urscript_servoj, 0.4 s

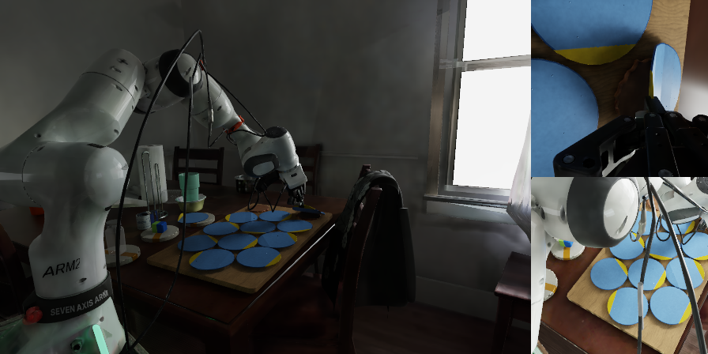R joints 28 46 -20 -94 60 166 39, 784 110 74, 52 14 -84, 82 21 54, 2. Camera -123 -622 437, 69 69 -21, 70 -71 -4
servoj([0.4913, 0.8003, -0.3488, -1.6455, 1.0534, 2.8895, 0.6787])
rq_move(250)

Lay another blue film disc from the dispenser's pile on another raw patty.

servoj([0.4914, 0.8078, -0.3505, -1.6373, 1.0512, 2.8899, 0.6825])
rq_move(255)
